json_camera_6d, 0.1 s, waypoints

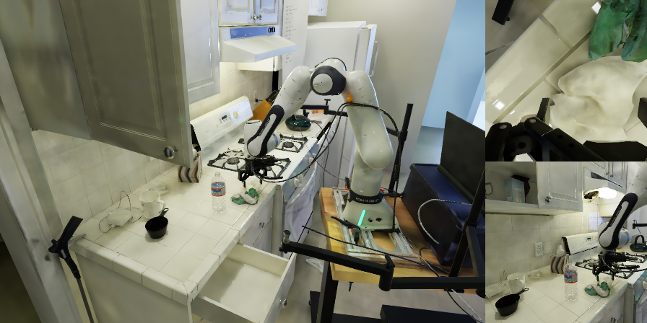R 52 124 1494, 1 90 43, -94 16 -30, 89. Camera 780, 0 -90 -43
{"arm": {"position": [0.052, 0.124, 1.494], "rotation": [0.341, 0.404, -0.849, -0.940, 0.157, -0.303], "gripper": 0.089}}

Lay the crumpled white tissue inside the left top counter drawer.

{"arm": {"position": [0.052, 0.125, 1.494], "rotation": [0.356, 0.405, -0.842, -0.934, 0.155, -0.321], "gripper": 0.089}}
